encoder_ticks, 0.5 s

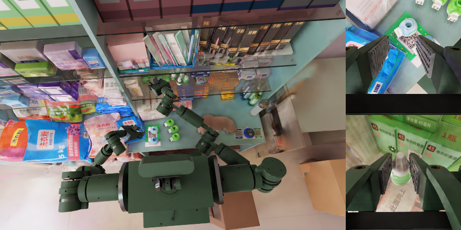R joints 155 -128 52 44 1 -71 -152, 629 85 341, 63 35 -69, 48 -88 0, 25. L joints -93 -86 149 -138 1 113 -14, 343 195 191, 28 -29 -91, -71 -70 0, 39. Camera 10 -24 1397, 34 -1 -94, -7 -100 -2
3812,588,2637,2545,2059,1246,323,25,989,1074,3745,475,2060,3331,1889,39

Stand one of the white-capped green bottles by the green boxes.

3807,624,2561,2562,2115,1261,358,43,989,1074,3745,475,2060,3331,1889,41
